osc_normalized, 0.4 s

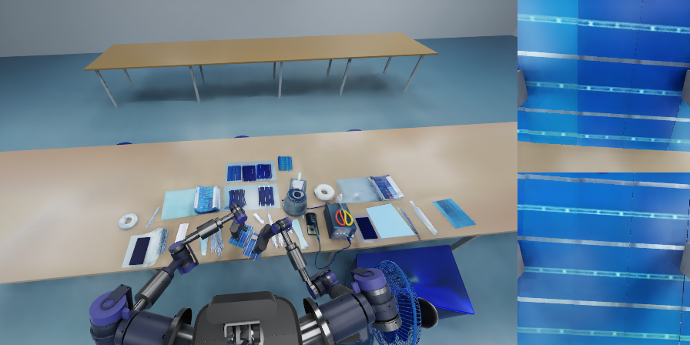R 456 -42 18, 15 35 -92, 92 -38 0, 90. L 541 56 18, 0 -2 -100, -93 37 -1, 90. Camera -109 -42 1320, 67 -3 -74, -7 -100 -2

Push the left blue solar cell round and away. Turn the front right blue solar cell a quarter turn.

[0.004, 0.001, -0.005, 0.000, 0.000, 0.000, -0.99, -0.002, -0.003, 0.001, 0.000, 0.000, 0.000, -0.99]
